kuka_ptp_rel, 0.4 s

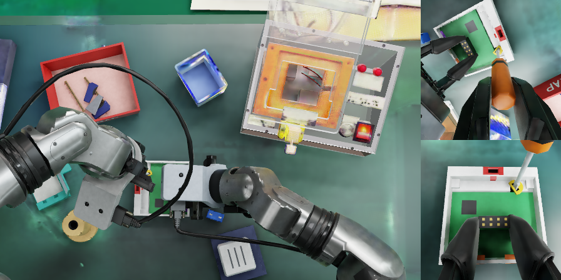R joints -42 -34 54 -8 16 35 38, 219 35 24, 2 73 -69, 100 -3 0, 26. L joints -98 53 -96 4 30 -57 -44, 244 82 104, -2 -10 -99, 45 89 -10, 17. Camera 169 -15 859, 15 -2 -99, -1 -100 1

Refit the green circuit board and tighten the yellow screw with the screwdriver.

R: PTP_REL {A1 -0.01, A2 0.00, A3 -0.02, A4 0.06, A5 0.00, A6 -0.09, A7 0.08}
R: GRIP(0.0)
L: PTP_REL {A1 0.25, A2 1.15, A3 -1.15, A4 -1.33, A5 -6.43, A6 6.07, A7 -4.38}
L: GRIP(0.0)
